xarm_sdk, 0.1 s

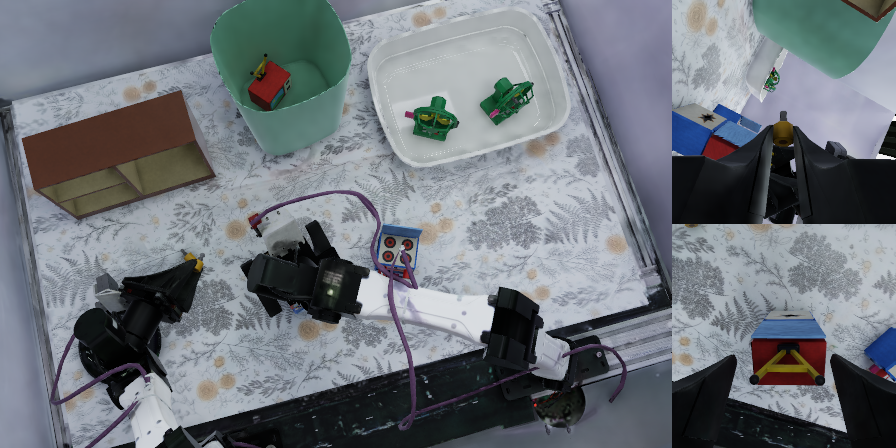R 272 103 155, 51 19 -84, 29 -96 -4, 91. L 330 271 155, 76 -58 -29, 45 14 88, 17. Camera 57 88 1387, 22 -6 -97, -27 -96 0
right.set_servo_cartesian([271.6, 103.4, 155.4, -177.5, -32.9, 15.7])
right.set_gripper_position(841)
left.set_servo_cartesian([329.8, 270.9, 155.2, 108.3, 21.6, 59.4])
left.set_gripper_position(157)

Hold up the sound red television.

right.set_servo_cartesian([276.7, 101.9, 124.7, -179.4, -30.7, 17.1])
right.set_gripper_position(850)
left.set_servo_cartesian([329.7, 270.8, 155.2, 108.4, 21.6, 59.4])
left.set_gripper_position(0)
